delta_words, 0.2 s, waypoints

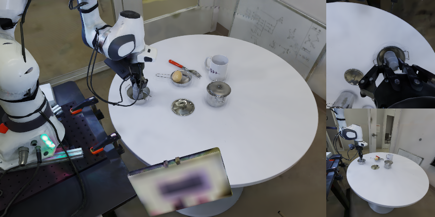R -119 802 835, -2 100 -2, -63 1 78, 38. Camera 862, -1 74 67, 100 1 0

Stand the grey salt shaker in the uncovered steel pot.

R right 2 down 10 away 3 tipaway 1 tipright 1 close 38
